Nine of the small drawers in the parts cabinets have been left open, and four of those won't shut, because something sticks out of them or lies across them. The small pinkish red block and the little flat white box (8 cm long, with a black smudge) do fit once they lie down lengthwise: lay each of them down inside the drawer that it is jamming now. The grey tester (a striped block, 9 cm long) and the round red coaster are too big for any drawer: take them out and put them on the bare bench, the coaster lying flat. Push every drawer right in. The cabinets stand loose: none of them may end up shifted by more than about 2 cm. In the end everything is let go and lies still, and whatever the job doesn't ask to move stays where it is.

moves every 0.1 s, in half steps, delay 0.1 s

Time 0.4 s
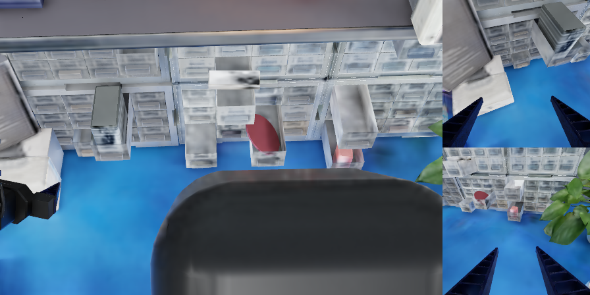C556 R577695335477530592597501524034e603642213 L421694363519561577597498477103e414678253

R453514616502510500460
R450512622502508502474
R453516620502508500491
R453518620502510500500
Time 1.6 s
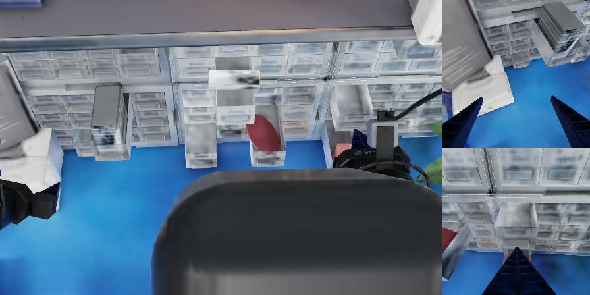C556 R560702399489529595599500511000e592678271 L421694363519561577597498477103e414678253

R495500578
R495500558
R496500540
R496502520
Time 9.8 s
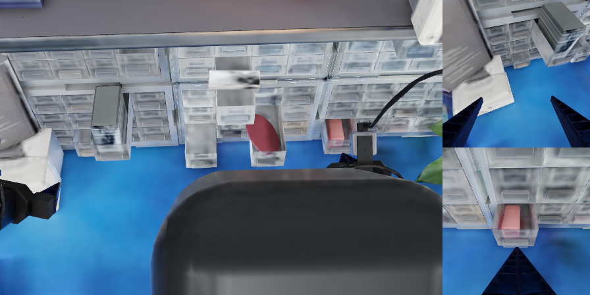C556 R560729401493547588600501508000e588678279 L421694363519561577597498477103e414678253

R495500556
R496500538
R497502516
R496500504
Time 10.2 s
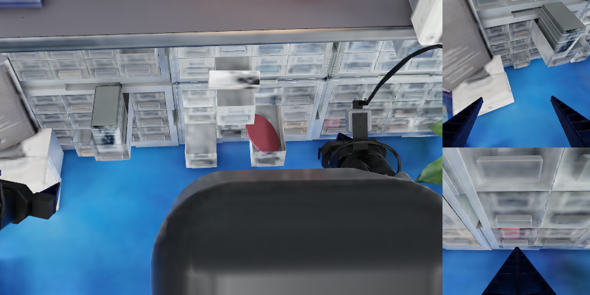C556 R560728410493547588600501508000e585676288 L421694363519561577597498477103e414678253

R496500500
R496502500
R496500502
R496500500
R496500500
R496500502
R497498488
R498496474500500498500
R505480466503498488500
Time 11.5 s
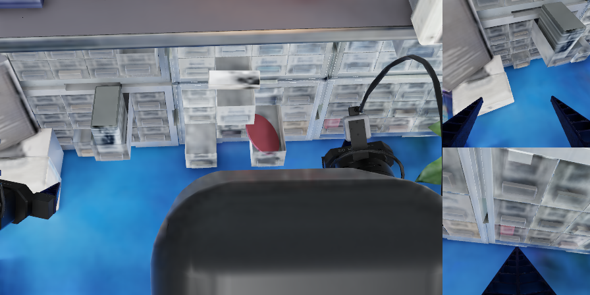C556 R564712402503537593595469510000e589677278 L421694363519561577597498477103e414678253

R518396480523492446500
R518398480523492446500
R518402478521492446500
R520402478521492446500
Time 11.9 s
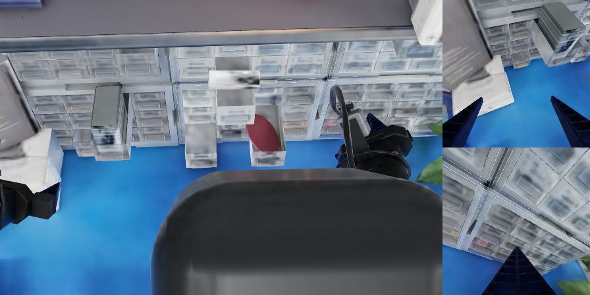C556 R568693398509520598576436507000e594676274 L421694363519561577597498477103e414678253

R518402478523492446500
R520400478523492444500
R520400478521492444500
R520404478521494450500
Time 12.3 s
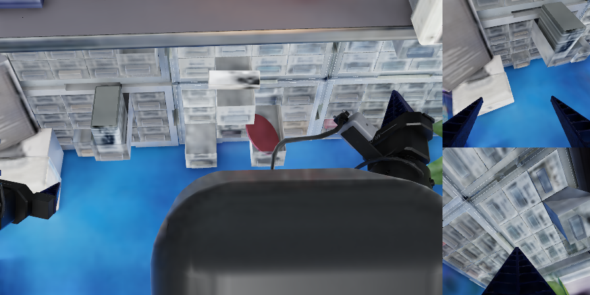C556 R573672394507500600542409497000e603671270 L421694363519561577597498477103e414678253

R520408480518494454500
R515430493513496465500
R510448505510496475500
R501472534505498486500
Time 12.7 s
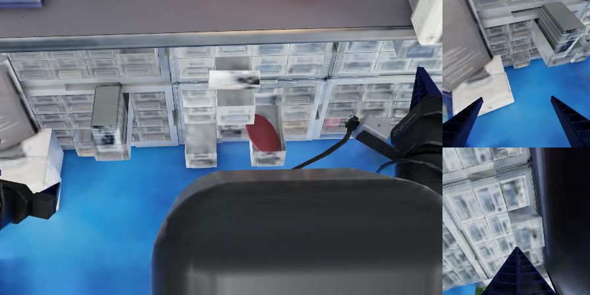C556 R576657393502488599516402488000e609665272 L421694363519561577597498477103e414678253

R501486558503500494500
R497494572
R497498574
R499498558
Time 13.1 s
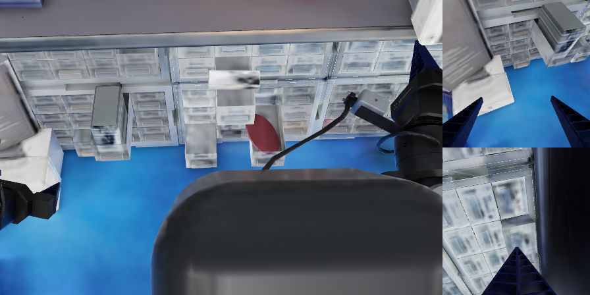C556 R576655407501487599514402487000e607664279 L421694363519561577597498477103e414678253

R498500540
R498502520
R497502506
hold
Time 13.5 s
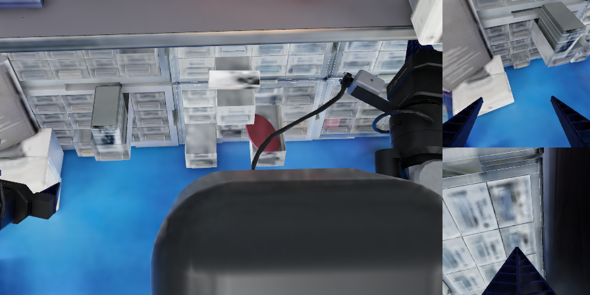C556 R576655411501487599514402487000e605664283 L421694363519561577597498477103e414678253

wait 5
R497502486
R496504474502498500500
R483504466505494488540
R471504467508492481540
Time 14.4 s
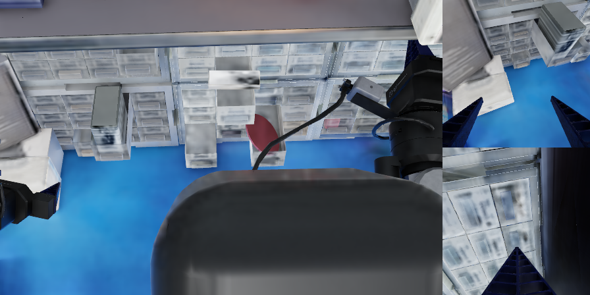C556 R573655406498484599509402484020e605665280 L421694363519561577597498477103e414678253

R448506471511484469540
R434512476516480457540
R430518477517478451526
R428522477515478449511
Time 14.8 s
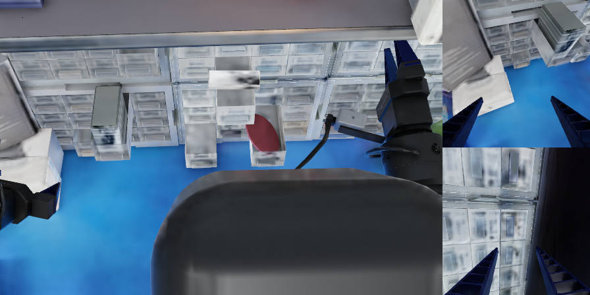C556 R561656401480476595485405473068e607665278 L421694363519561577597498477103e414678253

R430518477515478445500
R430516479515476445500
R431514482515476445500
R433514484515478443500
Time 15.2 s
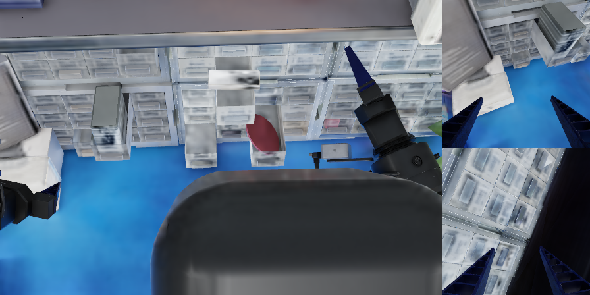C556 R544659395451480585452425454069e611658281 L421694363519561577597498477103e414678253

R435516484513480443500
R437516484513480443500
R435512482513478445500
R437512484511480443500
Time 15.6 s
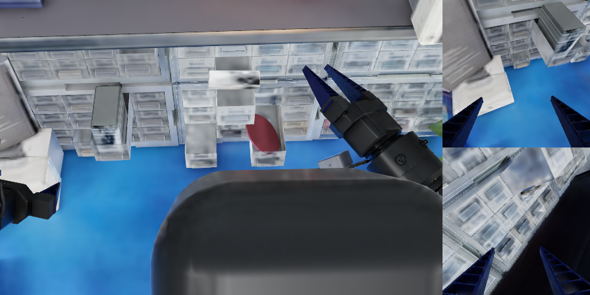C556 R533663393435495576435451441069e614651286 L421694363519561577597498477103e414678253

R439514484511482443500
R441512484511482443500
R449510489509484447500
R455504492508486455500
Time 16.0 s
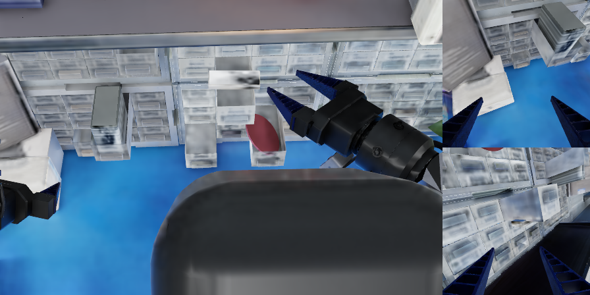C556 R522667390429520568429486431069e615645291 L421694363519561577597498477103e414678253

R469500493507490469500
R478498496504494482500
R488500497501498492500
R494496497
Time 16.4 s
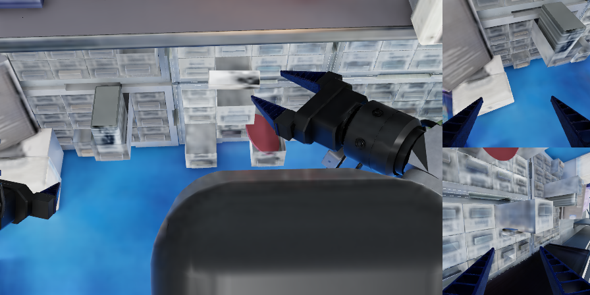C556 R518668389430530566431500427069e614643294 L421694363519561577597498477103e414678253

R496498498
hold
hold
R489506507
R481512514
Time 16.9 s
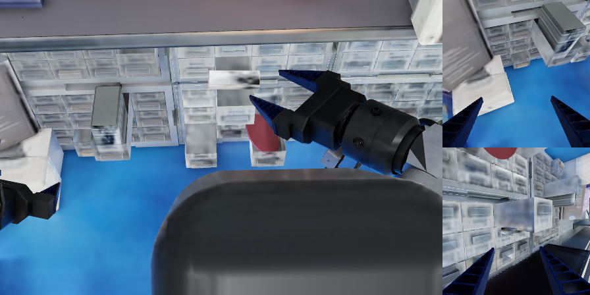C556 R516668390430529565431499427069e611645296 L421694363519561577597498477103e414678253

R467520529
R458526540
R465520535
R476514524
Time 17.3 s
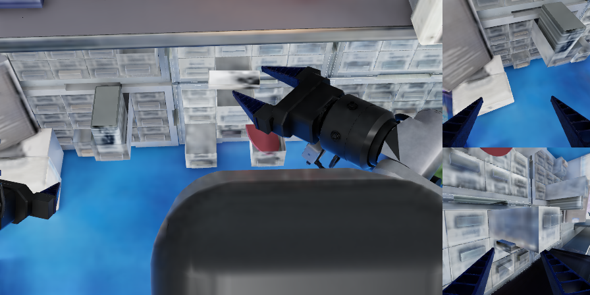C556 R509672396430529565431499427069e606648300 L421694363519561577597498477103e414678253

R489506507502500500487
R496502496502500500487
R499500486500500500478
R498498480500500500484
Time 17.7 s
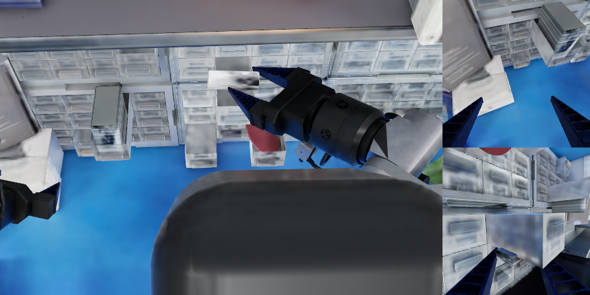C556 R508673395431529566431500427047e604651300 L421694363519561577597498477103e414678253

R500498482500500502470
R500500484500500502477
R499500492500500500487
R498502496498500500490
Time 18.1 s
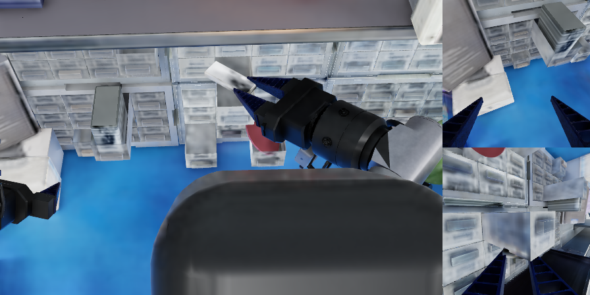C556 R508672393430528566431500427031e605652298 L421694363519561577597498477103e414678253

R498502500498500500490
R500502500500500500491
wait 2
R498492496
R499480492498504500490
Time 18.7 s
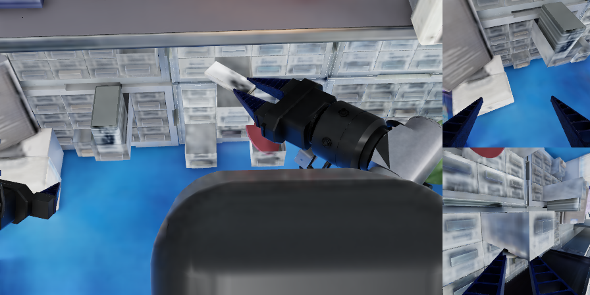C556 R508672393431529566431500427031e603656297 L421694363519561577597498477103e414678253

R499482492498518500490
R497486492498528500490
R495490487494544499490
R495486489492556497490
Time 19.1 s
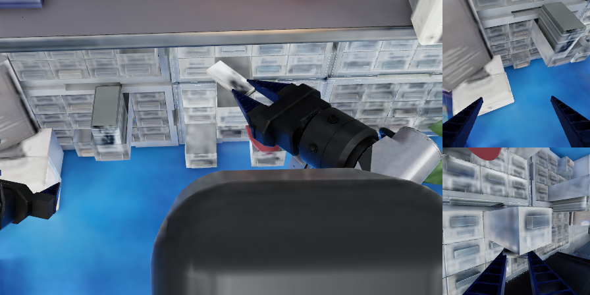C556 R508671392448533578417501444029e591669291 L421694363519561577597498477103e414678253

R491484485488550501490
R493488489492524503490e357552457 Le500500500
R494492495e421530464 Le500500500
R510504501498504504490e493504491 Le500500500
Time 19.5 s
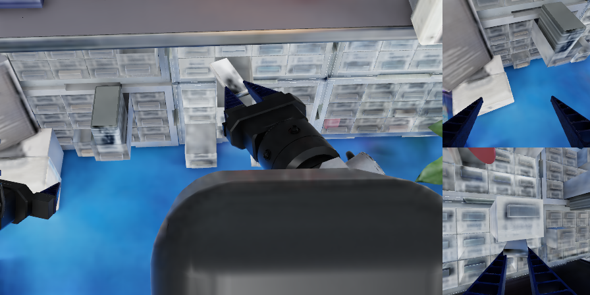C556 R506670389465538586407497463029e568682285 L421694363519561577597498477103e414678253

R508498503e519496508 Le500500500
R502496502
R500496502e488504495 Le500500500
Re496502498 Le500500500
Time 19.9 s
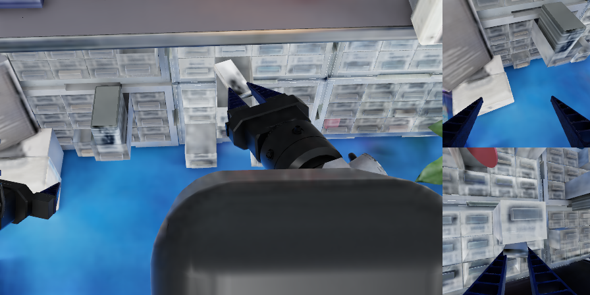C556 R507669390465538586407498463029e567682284 L421694363519561577597498477103e414678253

Re514496505 Le500500500
hold
Re510498505
Re510498505
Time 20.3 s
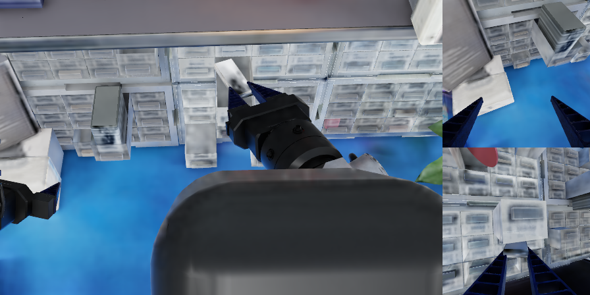C556 R507669390466538586407498464029e566682284 L421694363519561577597498477103e414678253

Re510498505
R500494498488500495490
R500488498477500492490
R498480500486500495490e507474553
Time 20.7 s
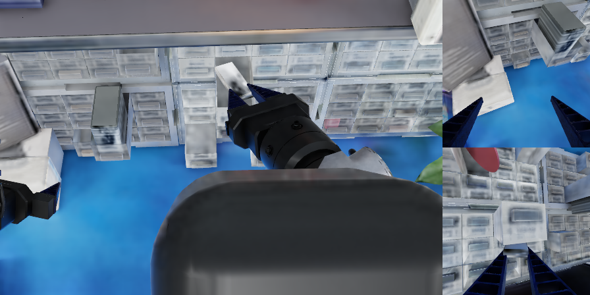C556 R507669389467547582407498464029e566681287 L421694363519561577597498477103e414678253

R500490502e516486524
R502504500
hold
Re527490513
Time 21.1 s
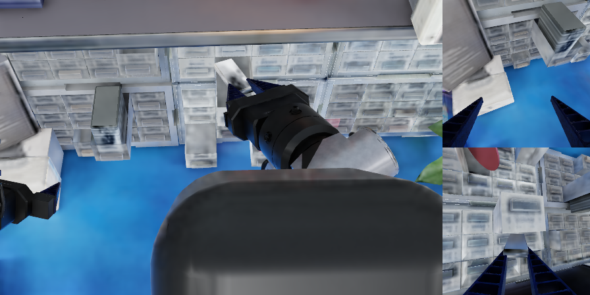C556 R507668389467548582407498464029e569677294 L421694363519561577597498477103e414678253

Re550476525
Re556470529
Re557464531
Re563454534
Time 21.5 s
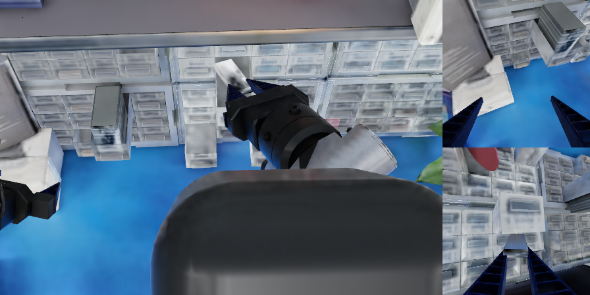C556 R507667389467548582407498464029e576672298 L421694363519561577597498477103e414678253

R504502500e565446536
R504504500e565440538
R506504501e563432538
R508504501e561428538
